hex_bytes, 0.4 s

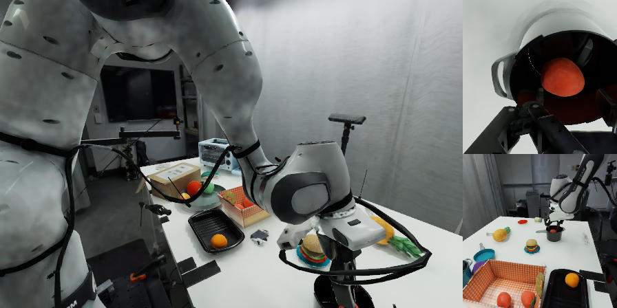R 244 407 306, 24 96 -16, 55 0 83, 58. Camera 486, -1 26 97, 100 3 0

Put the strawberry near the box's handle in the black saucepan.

9A09046077DD87D69D565
